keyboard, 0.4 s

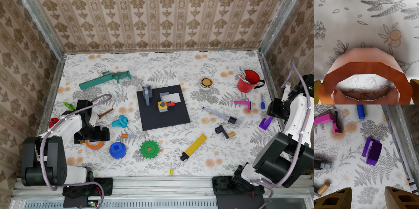R 462 801 407, 9 96 25, 94 0 -35, 34. L -306 944 362, 1 100 4, 99 -1 10, 93. Camera 965, -2 87 50, 100 2 0

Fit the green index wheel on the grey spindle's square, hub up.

L> d2 r34 s8 k1 x1
